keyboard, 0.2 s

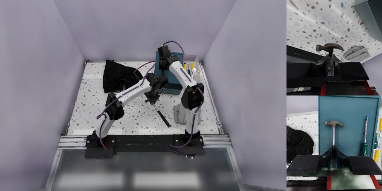R 150 774 685, 6 73 69, 100 -1 -8, 15. L 63 821 406, -6 99 12, 85 -2 52, 12. Camera 964, 0 87 49, 100 0 0

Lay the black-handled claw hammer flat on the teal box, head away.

R> f6 x15 L> x12
